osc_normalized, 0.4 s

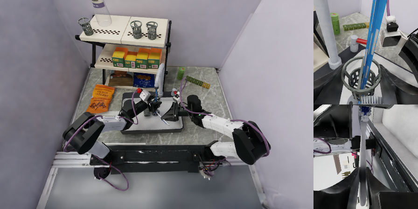R 195 -30 164, 15 96 -26, 5 -27 -96, 12. L 304 3 187, 58 -81 8, -81 -57 11, 57. Camera -131 33 864, 51 -3 -86, -3 -100 2

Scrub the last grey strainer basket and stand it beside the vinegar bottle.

[0.142, 0.085, -0.013, -0.021, 0.016, 0.006, 1.00, 0.000, 0.000, 0.000, 0.000, 0.000, 0.000, -0.03]
